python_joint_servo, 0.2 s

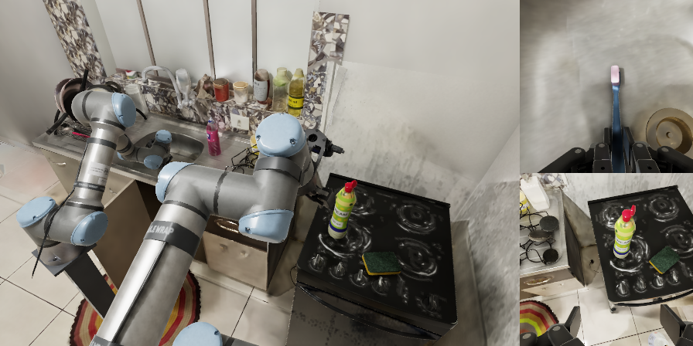R joints -71 -52 -112 -78 82 16, 369 -416 1098, 49 1 -87, 1 -100 -1, 87. L joints -67 -144 -100 -13 111 -57, 629 595 516, 5 42 -91, 99 -13 0, 19. Camera -116 -616 1628, 62 43 -66, 57 -82 0
right.servo_j([-1.248, -0.914, -1.950, -1.356, 1.431, 0.280])
right.gripper.move(0.087)
left.servo_j([-1.161, -2.521, -1.742, -0.219, 1.939, -0.997])
left.gripper.move(0.019)

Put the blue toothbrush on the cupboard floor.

left.servo_j([-1.161, -2.515, -1.744, -0.223, 1.939, -0.997])
left.gripper.move(0.000)
